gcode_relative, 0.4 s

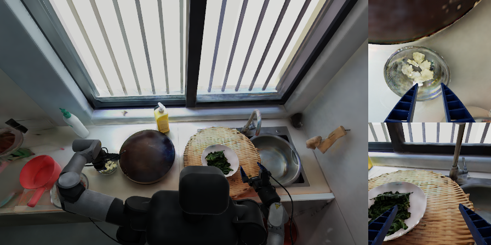R 313 -355 149, 93 24 -28, 25 -97 -1, 102. L 325 522 83, -1 0 -100, -99 -16 1, 37. Camera -99 30 1244, 55 1 -84, 2 -100 1

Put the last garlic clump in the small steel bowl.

T2 G91 G1 X-11.9 Y-15.7 Z50.9 A-0.1 B0.1 C0.2 S69.6
